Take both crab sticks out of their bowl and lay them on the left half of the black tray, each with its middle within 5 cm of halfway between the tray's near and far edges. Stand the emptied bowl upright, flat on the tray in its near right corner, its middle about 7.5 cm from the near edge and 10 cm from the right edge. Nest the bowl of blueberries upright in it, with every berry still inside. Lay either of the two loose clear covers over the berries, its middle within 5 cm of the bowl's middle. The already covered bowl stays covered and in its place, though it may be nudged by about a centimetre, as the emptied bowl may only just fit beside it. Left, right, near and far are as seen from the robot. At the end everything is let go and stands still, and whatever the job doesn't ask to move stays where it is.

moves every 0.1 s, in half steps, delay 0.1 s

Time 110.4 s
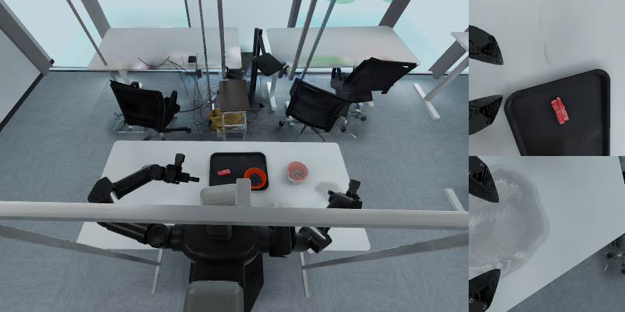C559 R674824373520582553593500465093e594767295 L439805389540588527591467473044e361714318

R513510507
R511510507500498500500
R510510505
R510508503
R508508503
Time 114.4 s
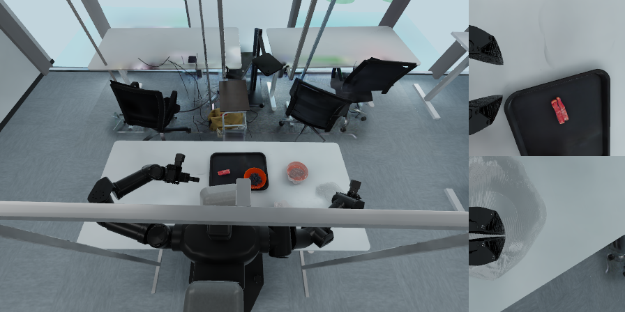C559 R680831376519582553594500466001e598762300 L439805389540588527591467473044e361714318

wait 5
R504484500e504496498
R508442497e514488495
R512394499e523478490
R512366499e529472487
R502378500e527472488
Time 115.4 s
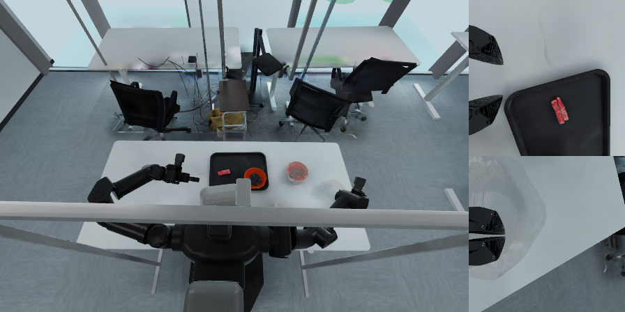C559 R680814376518582554594501466001e600760299 L439805389540588527591467473044e361714318

R498418500e517480492
R500466498e508492497
R500494496
R500502496
hold
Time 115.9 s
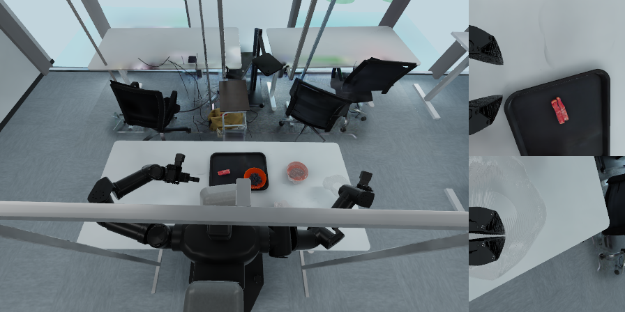C559 R680804376519582554594500466001e603757298 L439805389540588527591467473044e361714318

R502502496
R502502496
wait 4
R491500509500496500499e500500502
R463500537500486498499e497504506
R422498575500470496499e489508513
R373498609500456496499e484514521
R330498627500446496499e478516528
R287500635500436496499e473518532
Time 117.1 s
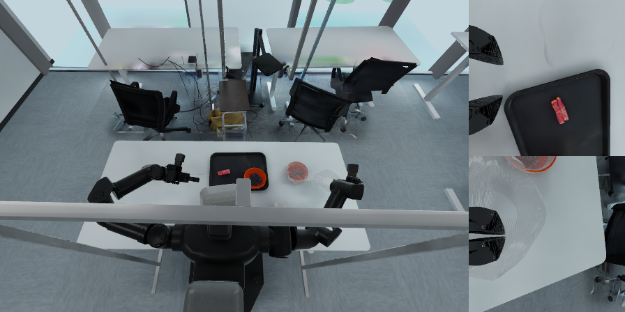C559 R661804391509583555599497489001e600759300 L439805389540588527591467473044e361714318

R248502626500430498499e469520535
R218504604500424500499e467520535
R203502574500422502499e465520533
R202502540500424502499e465518531
R218500508500428504499e466516529
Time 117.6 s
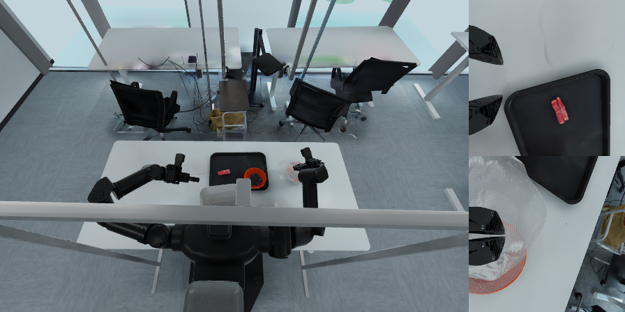C559 R588806416471583547583497555001e592764308 L439805389540588527591467473044e361714318

R248498481500434504499e470514525
R292496468500444504499e474510520
R344494465500458502499e479506518
R408492476500476502499e489504511
R461492491500490502499e495500506
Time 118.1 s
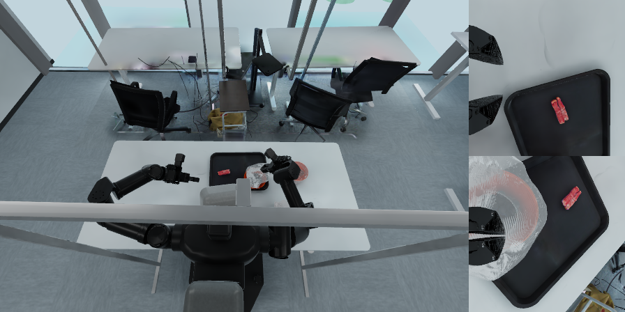C559 R544806409453583530554500584001e587767312 L439805389540588527591467473044e361714318

R492494501
R496496504
R496496504
R496496502
R496496502
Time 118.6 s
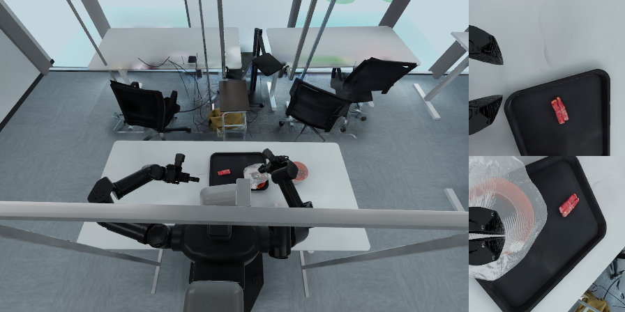C559 R542806409452583529552500585001e586767313 L439805389540588527591467473044e361714318

hold
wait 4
R500512500e498504496
R500538500e491512489
R502550498e491516485
R503534494e495510488
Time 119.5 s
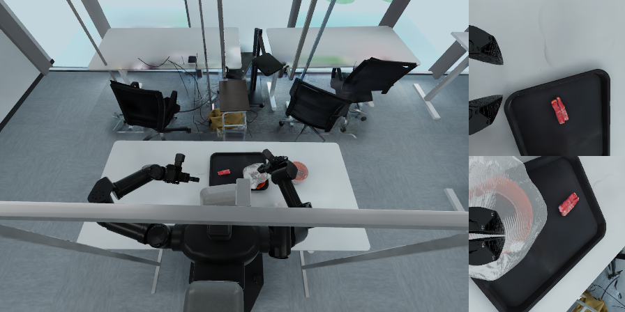C559 R541811409451582529551500586001e585768312 L439805389540588527591467473044e361714318

R504510498
R504502500
R502504498
R502504498
R502502500
R502502500
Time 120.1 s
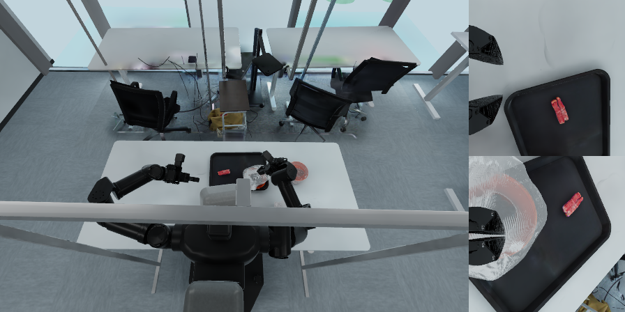C559 R541812409451582529552500586001e585769311 L439805389540588527591467473044e361714318

hold
R502500500500500498534
R502498500500500498534
R500486500500500500528
R500472502502500500512
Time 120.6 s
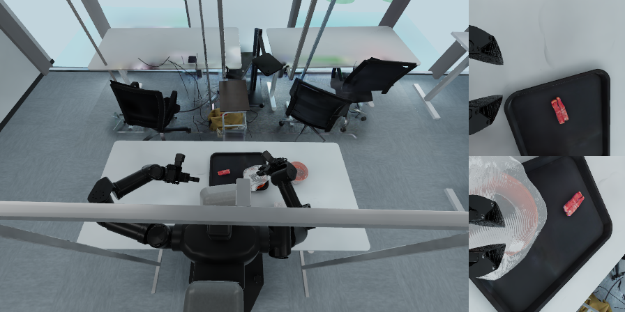C559 R541812409452583529552501585030e585769311 L439805389540588527591467473044e361714318

R500466502
R500466502
R502478502
R500490502
hold
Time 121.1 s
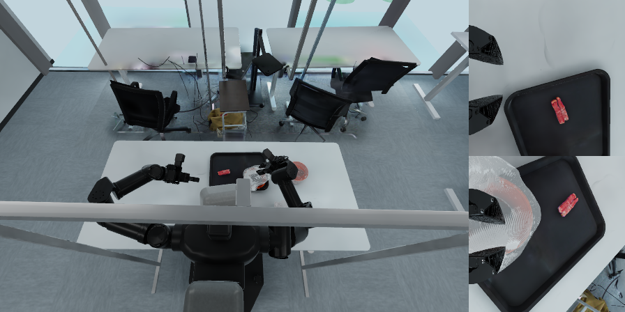C559 R541806409452582530552500585033e586768312 L439805389540588527591467473044e361714318

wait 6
R513498489498502502500e509498489
R545494462498504504500e530496457
R582488431498506504500e555488421
R601478411e570474400
R592464406500500498500e570462400
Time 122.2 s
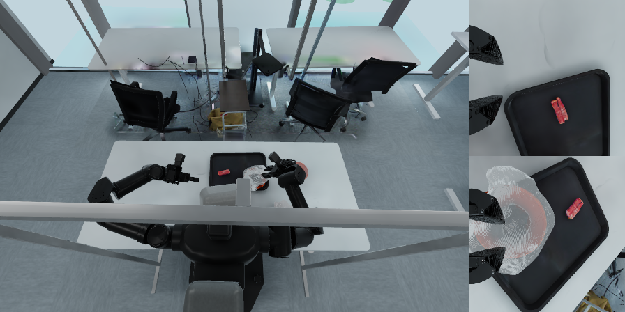C559 R551803400450581530554502584033e593765303 L439805389540588527591467473044e361714318

R569462418501496494500e557458417
R537474445502496496500e536468447
R514492475e514486477
R503500494
hold
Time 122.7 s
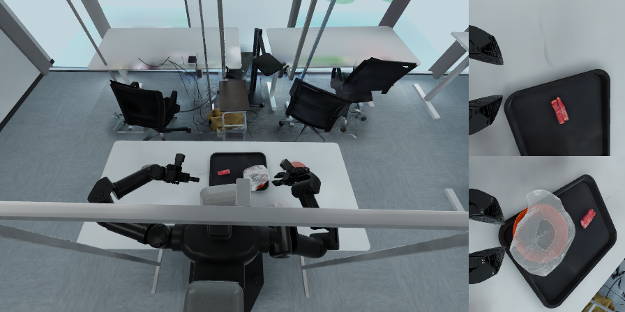C559 R563797386452582530552500585033e603758288 L439805389540588527591467473044e361714318

hold
hold
hold
hold
hold
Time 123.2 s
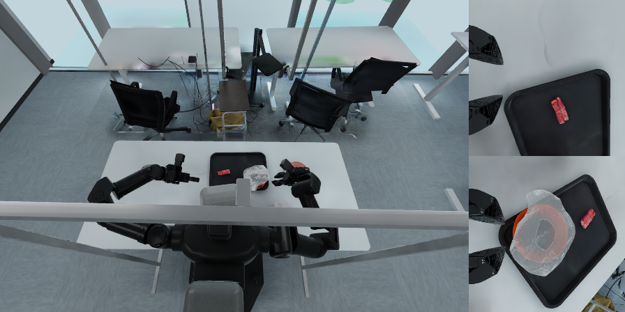C559 R563797386451582530552500585033e603758288 L439805389540588527591467473044e361714318

hold
hold
hold
hold
hold
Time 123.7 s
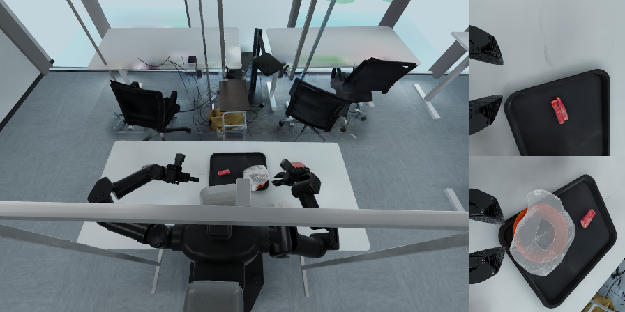C559 R563797386451582530552500585033e603758288 L439805389540588527591467473044e361714318

hold
hold
hold
hold
hold
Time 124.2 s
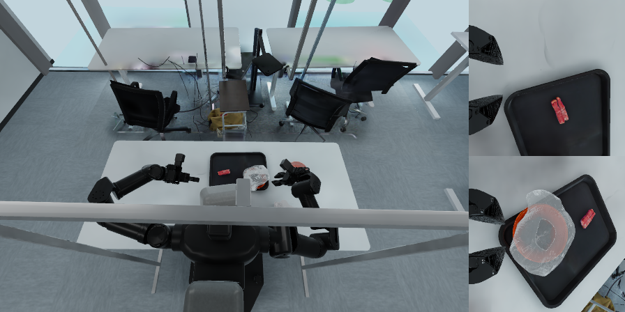C559 R563797386451582530552500585033e603758288 L439805389540588527591467473044e361714318

done
